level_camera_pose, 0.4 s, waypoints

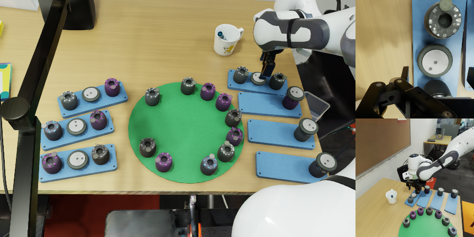R 368 799 731, 3 100 3, -16 3 -99, 81. Camera 877, 7 84 54, 100 -9 0
R592700433503600503484503401081

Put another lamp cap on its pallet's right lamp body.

R592713432500600500485500401082
